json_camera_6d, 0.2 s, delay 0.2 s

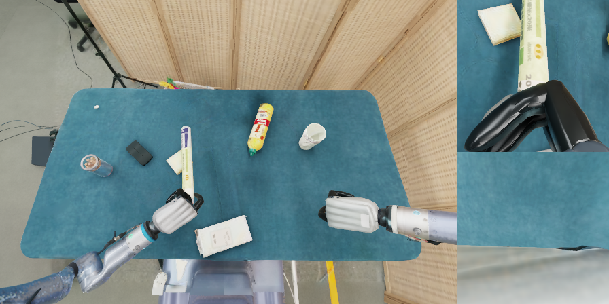R 308 152 557, 33 23 91, -93 22 29, 47, tips -24 95 113, -40 133 131, -35 80 77, -48 80 63, -63 76 56. L -127 142 629, 15 -18 97, 93 -30 -20, 35, tips 13 97 109, 33 128 132, 34 76 83, 44 79 65, 61 78 58. Camera 754, 0 -37 -93
{"right": {"position": [0.308, 0.152, 0.557], "rotation": [0.130, 0.949, -0.287, -0.933, 0.215, 0.287], "gripper": 0.047, "thumb": [-0.024, 0.095, 0.113], "index": [-0.040, 0.133, 0.131], "middle": [-0.035, 0.080, 0.077], "ring": [-0.048, 0.080, 0.063], "little": [-0.063, 0.076, 0.056]}, "left": {"position": [-0.127, 0.142, 0.629], "rotation": [-0.327, -0.937, -0.124, 0.932, -0.298, -0.205], "gripper": 0.035, "thumb": [0.013, 0.097, 0.109], "index": [0.033, 0.128, 0.132], "middle": [0.034, 0.076, 0.083], "ring": [0.044, 0.079, 0.065], "little": [0.061, 0.078, 0.058]}}

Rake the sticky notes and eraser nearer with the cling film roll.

{"right": {"position": [0.308, 0.152, 0.557], "rotation": [0.130, 0.949, -0.287, -0.933, 0.215, 0.287], "gripper": 0.052, "thumb": [-0.023, 0.095, 0.113], "index": [-0.040, 0.133, 0.131], "middle": [-0.035, 0.080, 0.077], "ring": [-0.048, 0.080, 0.063], "little": [-0.063, 0.076, 0.056]}, "left": {"position": [-0.110, 0.158, 0.668], "rotation": [-0.069, -0.965, -0.253, 0.995, -0.048, -0.089], "gripper": 0.000, "thumb": [0.013, 0.097, 0.109], "index": [0.033, 0.127, 0.132], "middle": [0.034, 0.076, 0.083], "ring": [0.044, 0.079, 0.065], "little": [0.061, 0.078, 0.058]}}
